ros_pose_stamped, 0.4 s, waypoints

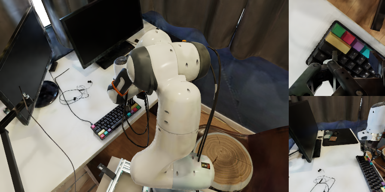R 317 -364 62, -5 2 -100, -22 97 3, 56. Camera 0 207 1044, 22 -55 -81, -93 -36 -1
pose: {position: {x: 0.3174, y: -0.3639, z: 0.0619}, orientation: {x: 0.111, y: -0.993, z: -0.012, w: 0.024}}
gripper: {position: 0.0560}

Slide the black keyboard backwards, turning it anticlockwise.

pose: {position: {x: 0.2765, y: -0.3954, z: 0.0467}, orientation: {x: 0.187, y: -0.982, z: -0.001, w: 0.006}}
gripper: {position: 0.0882}
